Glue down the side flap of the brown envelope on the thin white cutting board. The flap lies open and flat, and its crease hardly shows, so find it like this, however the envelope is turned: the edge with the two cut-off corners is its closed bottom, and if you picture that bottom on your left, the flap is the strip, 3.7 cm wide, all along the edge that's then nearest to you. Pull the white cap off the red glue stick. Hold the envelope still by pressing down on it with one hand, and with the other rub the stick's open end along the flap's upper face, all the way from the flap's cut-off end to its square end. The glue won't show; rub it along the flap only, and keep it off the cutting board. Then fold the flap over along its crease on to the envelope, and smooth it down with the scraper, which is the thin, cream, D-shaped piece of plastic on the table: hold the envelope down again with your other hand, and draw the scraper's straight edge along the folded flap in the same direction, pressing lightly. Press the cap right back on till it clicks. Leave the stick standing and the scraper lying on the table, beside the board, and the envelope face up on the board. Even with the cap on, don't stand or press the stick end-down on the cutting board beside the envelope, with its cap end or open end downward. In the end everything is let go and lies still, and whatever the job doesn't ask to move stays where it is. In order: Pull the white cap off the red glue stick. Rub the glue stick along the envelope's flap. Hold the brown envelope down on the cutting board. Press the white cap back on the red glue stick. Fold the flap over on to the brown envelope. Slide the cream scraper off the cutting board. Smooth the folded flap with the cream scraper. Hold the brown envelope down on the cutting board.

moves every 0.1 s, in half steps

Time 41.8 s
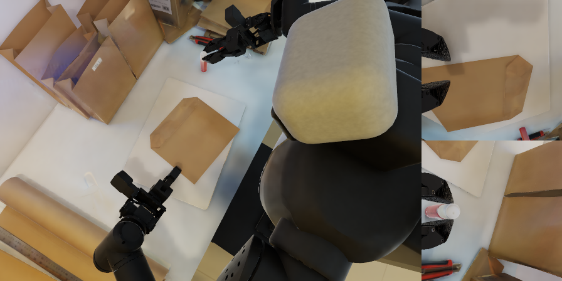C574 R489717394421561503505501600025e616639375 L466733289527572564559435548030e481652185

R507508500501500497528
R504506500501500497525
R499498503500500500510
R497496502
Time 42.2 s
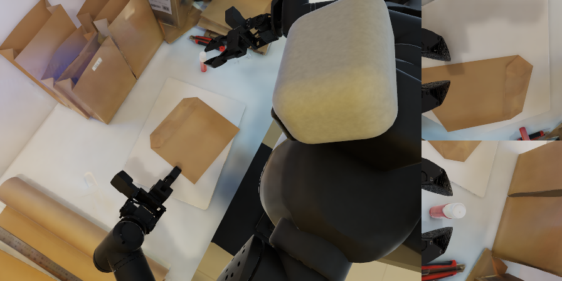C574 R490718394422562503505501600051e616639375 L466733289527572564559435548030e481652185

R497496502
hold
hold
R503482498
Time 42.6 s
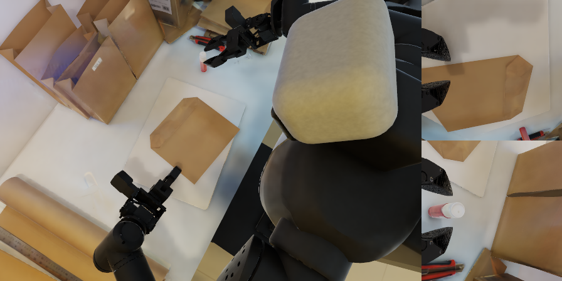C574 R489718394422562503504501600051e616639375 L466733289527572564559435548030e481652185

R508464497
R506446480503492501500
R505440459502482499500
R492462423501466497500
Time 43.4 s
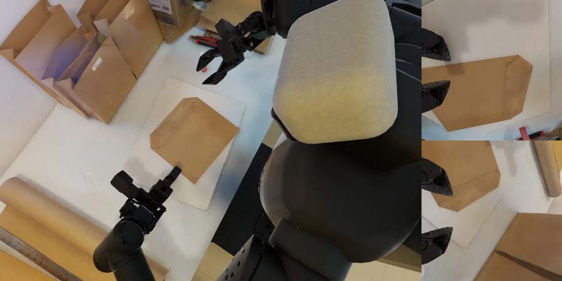C574 R485710363431565470459498591050e610638378 L466733289527572564559435548030e481652185

R462524373501448497486
R463534379502450496474
R464538381502450496480
R466546380502450496474
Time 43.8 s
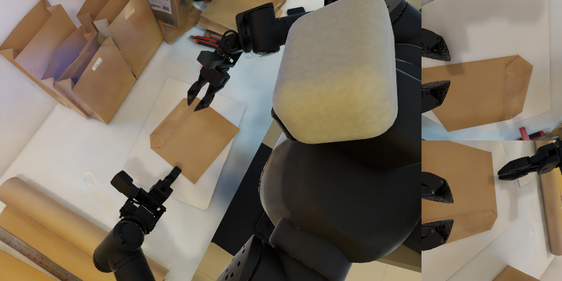C574 R479717338448568448428499570023e594649376 L466733289527572564559435548030e481652185

R465548383502452496482e402554464
R469552390502454496481e404548458
R470554399501458497489
R480556430502470496500
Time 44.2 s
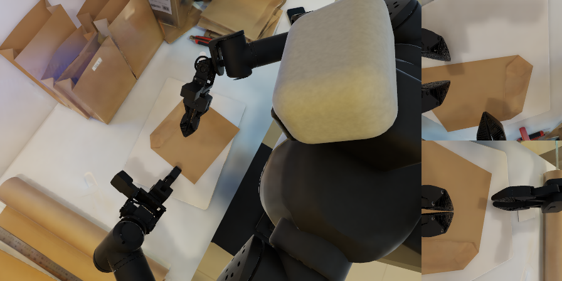C574 R473728317469570435410500544000e576657369 L466733289527572564559435548030e481652185

R487556456503482498500
R495548484502492499500
R500540496
R501530506
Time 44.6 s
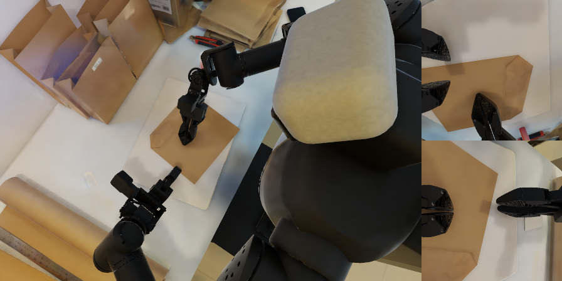C574 R472737313473570434408500538000e570659365 L466733289527572564559435548030e481652185

R503524505
R503518505
R507520507
R507520507
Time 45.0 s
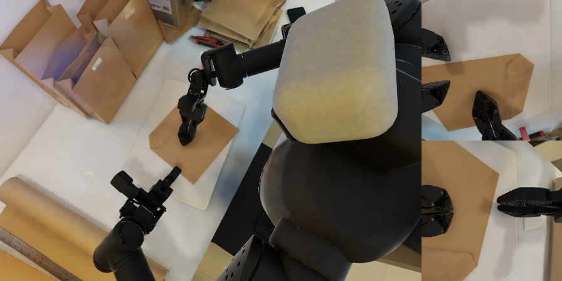C574 R471737313472569433407499537000e569659364 L466733289527572564559435548030e481652185

R507518507
R510518508
R510518508
R510518508
R510518508
R510518508
R510518508
R510518508 L497502499
R510518508 L496504498
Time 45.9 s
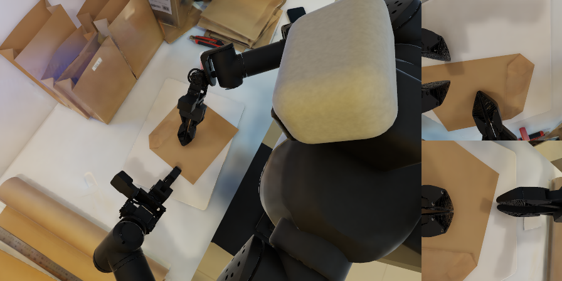C574 R471737313472569433407499537000e569659364 L466734288527572564559435548030e481652185

R510518508 L493504497
R510518508 L493502497
R510518508 L494502499
R510518508 L497504499
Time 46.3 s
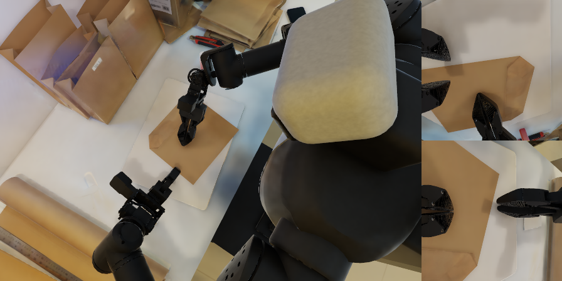C574 R471737313472569433407499537000e569659364 L466734288527572564559435548030e481652186

R510518508 L498506501
R510518508 L497504502
R510518508 L498504504
R510518508 L497506502
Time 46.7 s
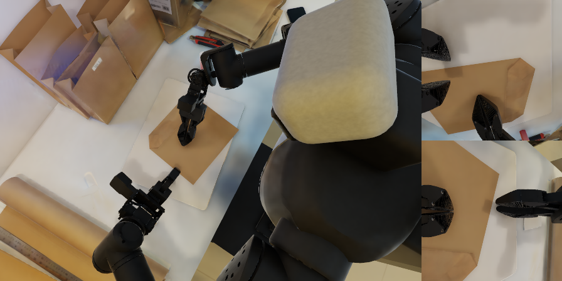C574 R471737313472569433407499537000e569659364 L465735288527572564559435548030e481652186

R510518508 L498506501
R510518508 L500500500
R510518508
R510518508
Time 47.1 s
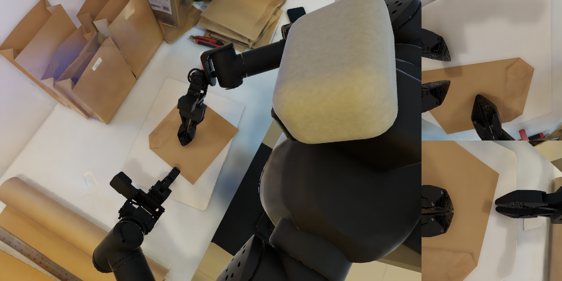C574 R471737313472569433407499537000e569659364 L465735288527572564559435548030e481653186

R510518508
R510518508
R510518508 L502500503
R510518508 L506500506
R510518508 L507500507
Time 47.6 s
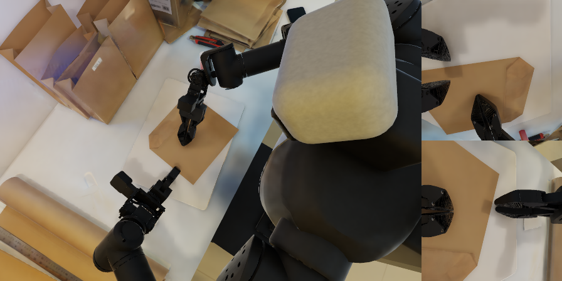C574 R471737313472569433407499537000e569659364 L465735289527572564559436548030e481653186

R510518508 L507500507
R510518508 L507500507
R510518508 L509504506
R510518508 L509504506
